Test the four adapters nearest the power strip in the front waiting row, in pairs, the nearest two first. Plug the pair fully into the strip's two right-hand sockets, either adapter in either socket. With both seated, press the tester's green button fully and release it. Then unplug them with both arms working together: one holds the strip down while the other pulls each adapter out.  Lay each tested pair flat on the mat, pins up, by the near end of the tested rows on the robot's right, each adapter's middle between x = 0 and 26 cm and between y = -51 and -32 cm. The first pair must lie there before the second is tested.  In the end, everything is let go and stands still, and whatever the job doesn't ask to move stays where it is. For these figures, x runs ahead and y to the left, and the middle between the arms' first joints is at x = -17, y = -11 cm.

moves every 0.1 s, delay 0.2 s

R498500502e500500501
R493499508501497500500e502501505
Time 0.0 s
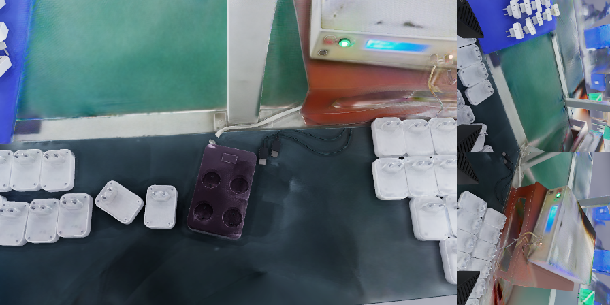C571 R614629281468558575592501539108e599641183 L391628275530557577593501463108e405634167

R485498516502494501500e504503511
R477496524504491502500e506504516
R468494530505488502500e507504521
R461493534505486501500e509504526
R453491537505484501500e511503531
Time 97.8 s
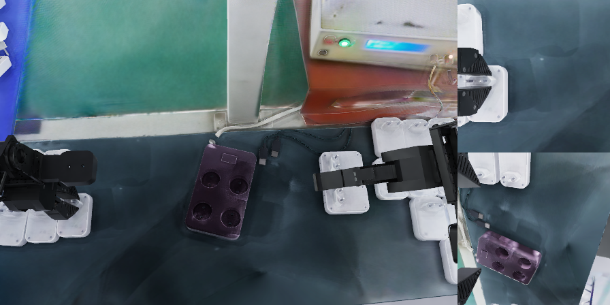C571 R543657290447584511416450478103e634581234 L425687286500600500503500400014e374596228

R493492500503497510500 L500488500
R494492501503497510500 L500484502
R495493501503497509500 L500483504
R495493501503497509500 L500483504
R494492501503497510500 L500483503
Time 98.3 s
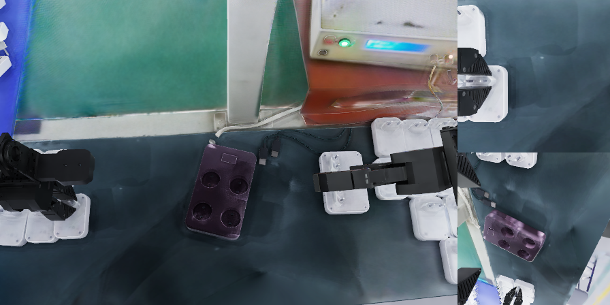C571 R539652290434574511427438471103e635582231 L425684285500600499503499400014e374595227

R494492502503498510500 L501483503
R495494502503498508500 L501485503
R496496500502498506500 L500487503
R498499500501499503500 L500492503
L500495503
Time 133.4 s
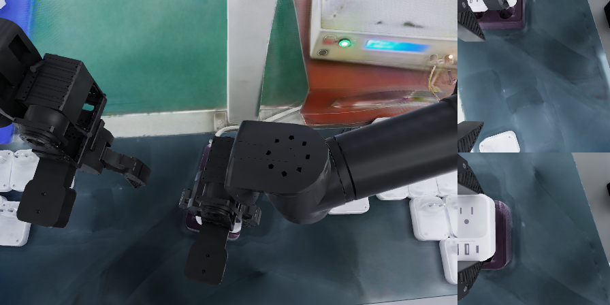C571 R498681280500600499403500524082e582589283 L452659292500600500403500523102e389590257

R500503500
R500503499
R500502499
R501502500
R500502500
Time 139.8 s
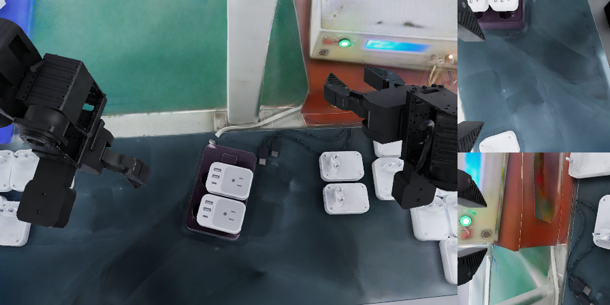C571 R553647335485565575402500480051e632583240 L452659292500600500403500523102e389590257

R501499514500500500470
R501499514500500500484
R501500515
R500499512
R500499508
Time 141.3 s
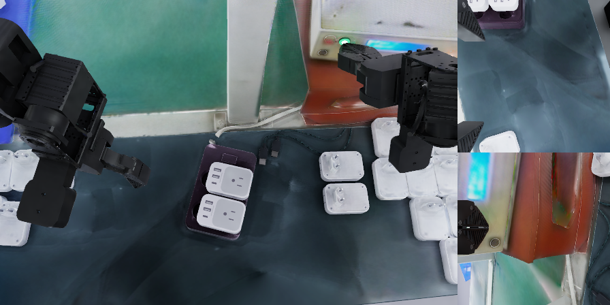C571 R553647348484565574402500479000e628583248 L452659292500600500403500523102e389590257

R501497504
R501497504
R501497504
R501497500
R500496497
R500497496
R500494496
R499492494
R498489493
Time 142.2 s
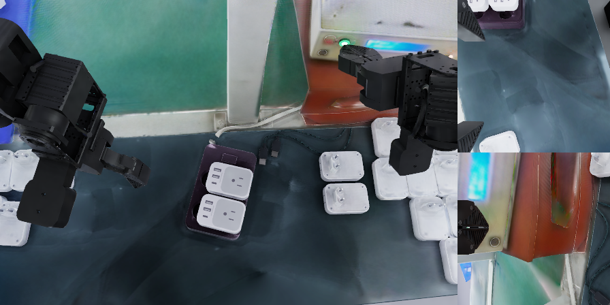C571 R553646346485565575402501480000e629582247 L452659292500600500403500523102e389590257

R499488492
R499486493
R499491496
R499496499
hold
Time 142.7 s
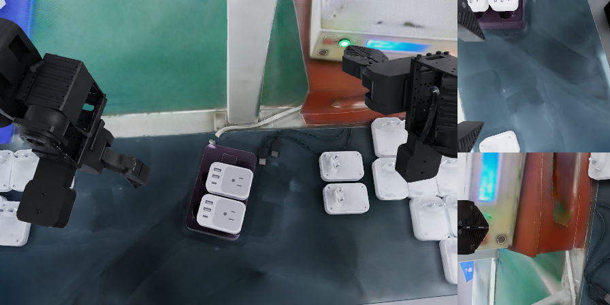C571 R553641343485565575402500480000e630581244 L452659292500600500403500523102e389590257

hold
R494508496497499503500e500501501
R478528483488496510500e498503505
R461552467478495518500e495507511
R447564453471495524500e492511515
R441562445467497529500e490514518
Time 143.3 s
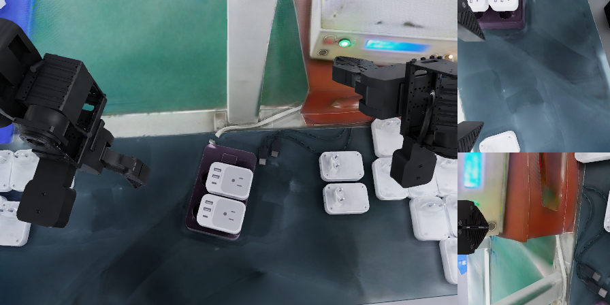C571 R546648338475571566404487477000e629582246 L452659292500600500403500523102e389590257

R443551447466500531500e489515518
R451538456469504530500e489516516
R462527468474508526500e490515513
R474519481481508519500e492512510
R486512491489506511500e494508506
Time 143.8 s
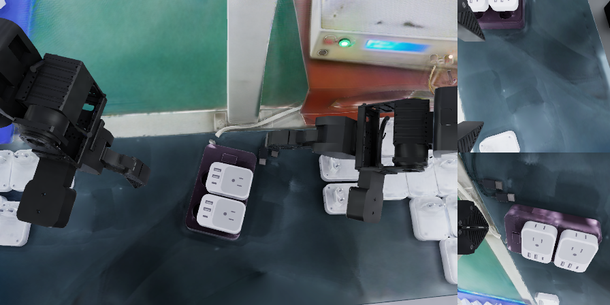C571 R520670314436573525424435495000e625588253 L452659292500600500403500523102e389590257

R496507497495503504500e497504503
R500504499
hold
hold
hold
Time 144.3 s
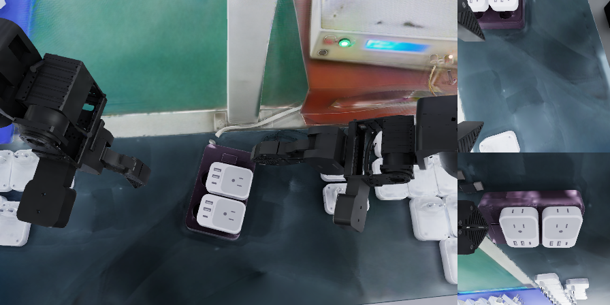C571 R513675308426564518437424515000e622591255 L452659292500600500403500523102e390590257

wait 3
L507502501e504500504
L526507501498501498500e515498515
L549513501496501497500e531496528
L563518501495500498500e545493536
L570523501496500500500e557489538
L569526503499500502500e563486534
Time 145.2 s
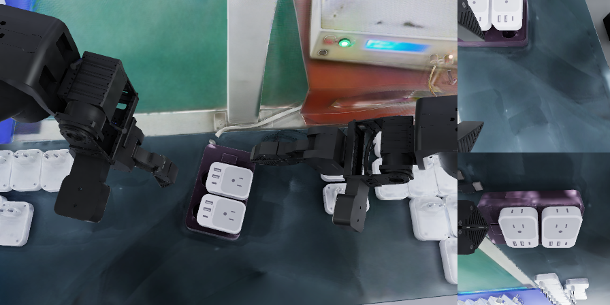C571 R513675308426564518437424515000e622592255 L463661293503600497403503524102e395589263

L562526505502500503500e564484527
L551524507505500503500e558485518
L537520508505500503500e546487511
L520513506504500502500e529492505
L506505504e511496502
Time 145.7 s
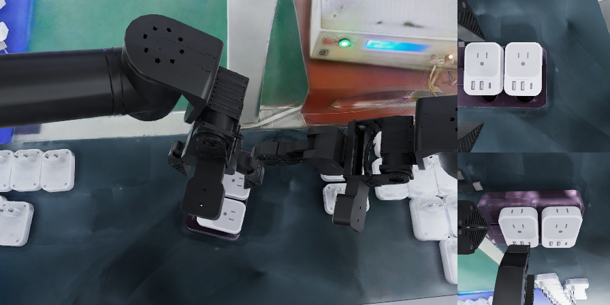C571 R513675308426564518437424515000e622592255 L497673295502600497403503524102e425583279

L500501502
hold
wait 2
R498505500 L501505500
R496511501 L502510500
R495515501 L501513498
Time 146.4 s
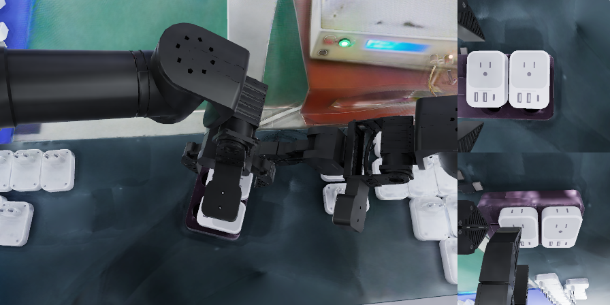C571 R513675308425564518438423515000e622592256 L502677297500600500403500524102e432581281

R496515501 L501513497
R497512500 L500511498
R499509500 L500510498e499515500
R500507501 L500510499e499517500
R501506501 L501509497
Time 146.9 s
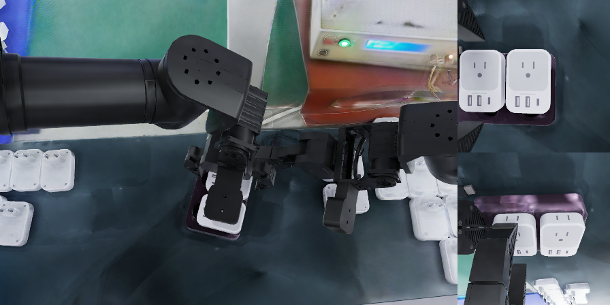C571 R511681308425564517438423516000e620594258 L502682297500600501403500524102e433583281

R501506501 L501507499
R501505501 L501505499499499500460
R501504500 L500503498499500500460
R502504500 L500501498500500500460
R502504500 L500501499500500500460
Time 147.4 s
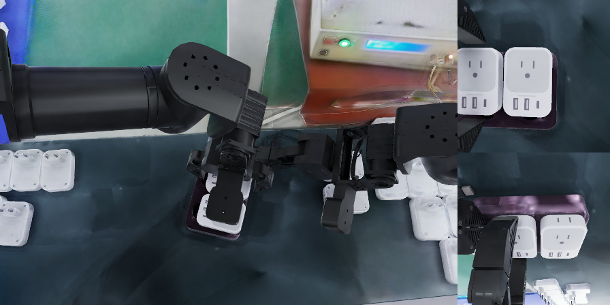C571 R510682308425563518438423515000e619595258 L503685297500600500403500523090e433587281

R502504500 L500501499500500500460
R502504500 L500501499499500500460
R502504500 L500500499
R502504500 L500498499
R502504500 L500495499
